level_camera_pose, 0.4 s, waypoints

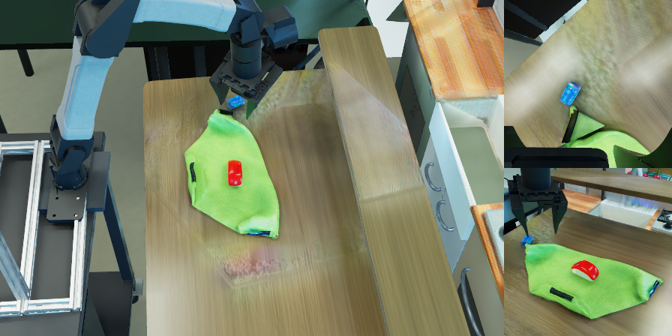R -34 1076 1002, 1 98 21, 84 11 -53, 60. Camera 1148, 0 79 62, 100 0 0
R491769501501598521584511447060

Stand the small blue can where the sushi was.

R493771517490599495553501415060
